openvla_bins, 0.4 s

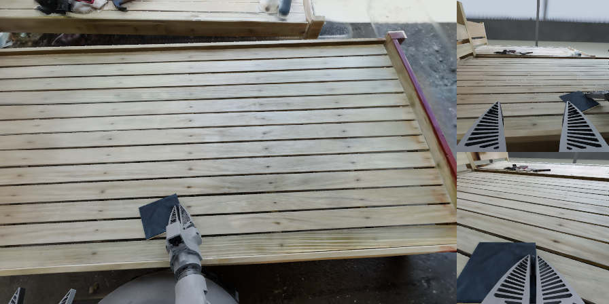R -175 200 746, -30 -46 84, 93 -35 14, 8. L -457 354 535, 2 -74 67, 100 1 -2, 119. Camera 790, 1 -36 -93

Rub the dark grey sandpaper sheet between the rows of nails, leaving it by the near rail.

83 138 124 128 127 122 0 128 128 128 128 128 128 252
